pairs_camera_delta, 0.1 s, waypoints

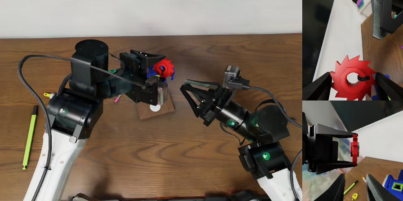R 86 -34 556, -83 -55 11, 43 -49 76, 27. L 22 -76 555, 82 -31 47, 2 84 53, 53. Camera 932, 0 -38 -93

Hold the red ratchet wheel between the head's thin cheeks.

R: position x=-8 y=-5 z=+0 rotation rx=+0.2 ry=+0.7 rz=-0.1 grip=+6 | L: position x=+0 y=+0 z=+1 rotation rx=+0.1 ry=-0.3 rz=-0.1 grip=-41
